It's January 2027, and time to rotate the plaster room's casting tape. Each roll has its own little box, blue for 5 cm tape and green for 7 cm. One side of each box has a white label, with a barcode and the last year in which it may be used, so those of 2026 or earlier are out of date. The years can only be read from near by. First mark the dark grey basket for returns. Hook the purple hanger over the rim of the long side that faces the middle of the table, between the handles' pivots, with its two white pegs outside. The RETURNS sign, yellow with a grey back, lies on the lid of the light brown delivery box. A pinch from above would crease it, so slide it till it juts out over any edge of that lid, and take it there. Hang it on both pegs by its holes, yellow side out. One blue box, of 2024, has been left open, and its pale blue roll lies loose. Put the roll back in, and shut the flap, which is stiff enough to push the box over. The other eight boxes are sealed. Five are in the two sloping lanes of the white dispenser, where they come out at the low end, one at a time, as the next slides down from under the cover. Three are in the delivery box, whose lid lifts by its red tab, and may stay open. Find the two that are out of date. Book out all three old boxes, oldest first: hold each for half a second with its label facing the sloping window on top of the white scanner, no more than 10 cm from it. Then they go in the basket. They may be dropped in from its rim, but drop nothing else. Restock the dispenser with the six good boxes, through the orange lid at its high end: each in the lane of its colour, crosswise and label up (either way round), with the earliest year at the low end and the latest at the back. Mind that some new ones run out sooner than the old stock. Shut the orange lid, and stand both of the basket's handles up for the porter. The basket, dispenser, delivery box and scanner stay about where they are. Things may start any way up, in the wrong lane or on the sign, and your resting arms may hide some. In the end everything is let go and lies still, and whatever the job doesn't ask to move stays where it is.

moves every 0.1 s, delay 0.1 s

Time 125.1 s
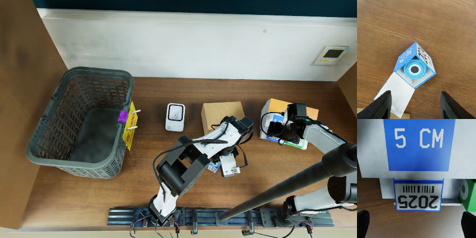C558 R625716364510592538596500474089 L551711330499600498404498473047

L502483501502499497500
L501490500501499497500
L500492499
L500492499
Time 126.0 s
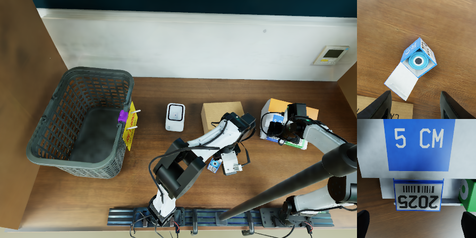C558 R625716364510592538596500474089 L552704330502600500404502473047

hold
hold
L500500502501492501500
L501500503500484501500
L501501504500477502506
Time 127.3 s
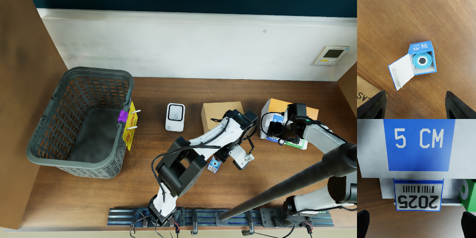C558 R625716364510592538596500474089 L554702332502600500434502425058

L499511507499471506500
L499512507499471506500
L499512508499471506500
L499511507499470506505
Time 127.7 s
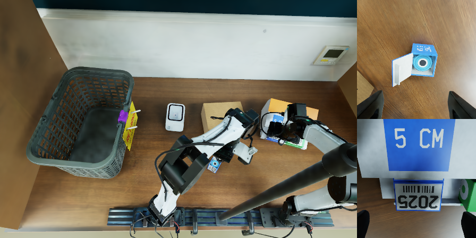C558 R625716364510592538596500474089 L555703333501600499457500410062

L498511508499470506506
L498512508500470505506
L498512509500470505500
L498512509499470506500
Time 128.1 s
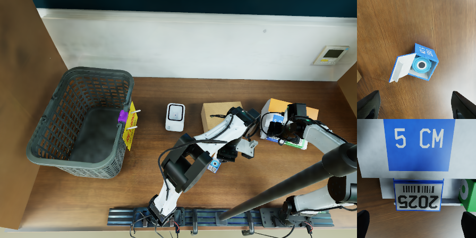C558 R625716364510592538596500474089 L556703334500600498484498401069

L498512510499470506500
L497512509499470506500
L497512509499470505500
L498512509499470505500
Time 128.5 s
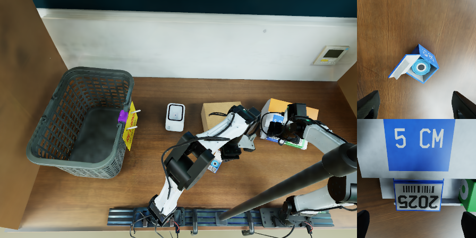C558 R625716364510592538596500474089 L556703335498600497513497401070

L498512508499470505500
L498513508499470505500
L498513508498470505500
L498512508498470505500
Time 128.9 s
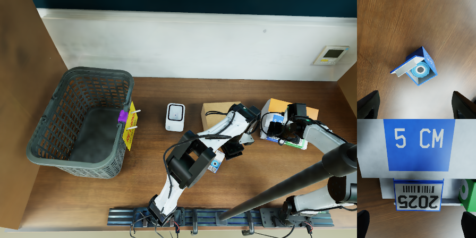C558 R625716364510592538596500474089 L556704336498600497537498407070

L499513507498470505500
L500513506498470504500
L500513507498470504500
L499513507498470504500
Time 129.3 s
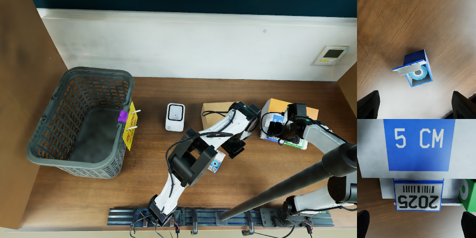C558 R625716364510592538596500474089 L557704338498600496564498424070

L499512507497470504500
L498512505497478504500
L498512505498486504500
L498512503498493504500
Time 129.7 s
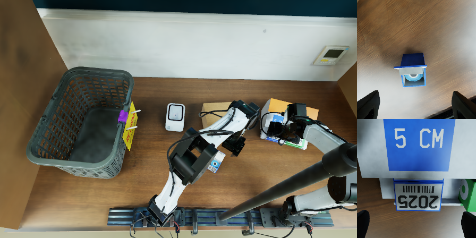C558 R625716364510592538596500474089 L557704339498600494581498441070

L497512503498496504500
L497513503498498504500
L497513504498499503500
L497510503499500503500
